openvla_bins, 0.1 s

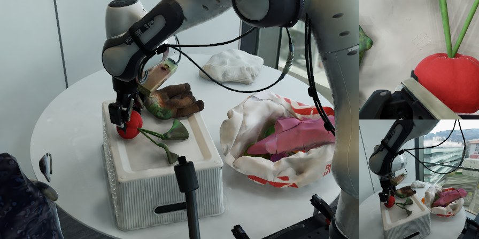R -131 12 1421, 0 82 58, -46 51 -72, 67. Camera 1017, 0 -82 -57

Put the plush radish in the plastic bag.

128 113 118 128 128 128 76
